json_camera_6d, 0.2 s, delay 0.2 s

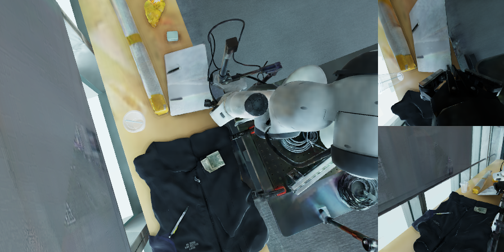R 102 -95 1024, -28 -10 95, 96 6 29, 12. Camera 1076, 0 -16 -99
{"arm": {"position": [0.102, -0.095, 1.024], "rotation": [0.086, -0.993, -0.081, 0.956, 0.059, 0.288], "gripper": 0.012}}

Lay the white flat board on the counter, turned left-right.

{"arm": {"position": [0.117, -0.083, 1.038], "rotation": [0.035, -0.998, -0.057, 0.947, 0.014, 0.322], "gripper": 0.000}}
